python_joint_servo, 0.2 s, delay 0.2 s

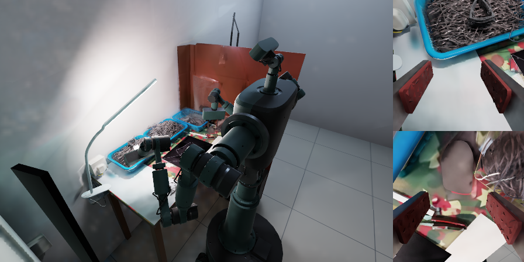R joints 130 -109 77 84 -16 -123 -118, 423 -324 70, 11 -10 -99, -75 -66 -2, 55. L joints -100 -90 125 -128 6 97 -16, 500 283 147, 61 -19 -77, -29 -96 0, 46. Camera -176 701 826, 48 -67 -56, -81 -59 0
right.servo_j([2.267, -1.909, 1.338, 1.474, -0.280, -2.145, -2.064])
right.gripper.move(0.055)
left.servo_j([-1.746, -1.563, 2.177, -2.228, 0.105, 1.698, -0.287])
left.gripper.move(0.046)

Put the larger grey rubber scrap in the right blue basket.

right.servo_j([2.276, -1.905, 1.363, 1.427, -0.261, -2.122, -2.061])
right.gripper.move(0.056)
left.gripper.move(0.045)
